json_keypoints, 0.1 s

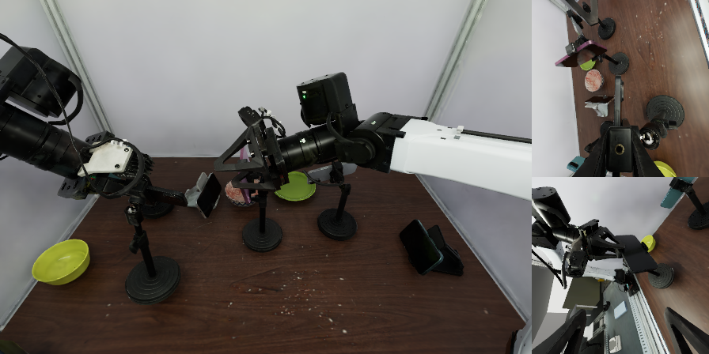R 243 63 319, -15 95 -28, 53 -16 -83, 88. L 243 230 292, 31 -51 -80, -88 17 -45, 25. Camera -88 6 583, 77 0 -63, 0 -100 0
{"right": {"points": [261.1, -51.2, 352.6, 214.2, 71.2, 364.2, 271.3, 54.0, 274.3]}, "left": {"points": [204.9, 291.0, 388.6, 222.9, 233.8, 282.2, 262.2, 226.4, 302.3]}}

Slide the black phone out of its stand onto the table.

{"right": {"points": [262.5, -18.2, 364.5, 202.3, 96.7, 386.5, 261.3, 94.4, 296.5]}, "left": {"points": [165.3, 298.8, 436.9, 201.3, 233.8, 342.1, 218.1, 231.0, 352.5]}}
